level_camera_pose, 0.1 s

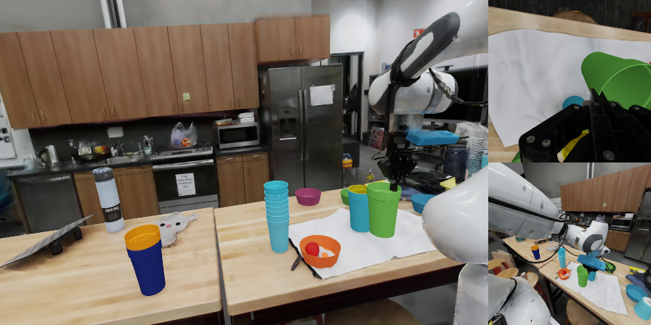R 423 293 703, -9 100 -3, -95 -10 -29, 3. Camera 491, -2 24 97, 100 9 0
R606573426491600497405490471003

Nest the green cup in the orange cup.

R596570422491600497404491473000
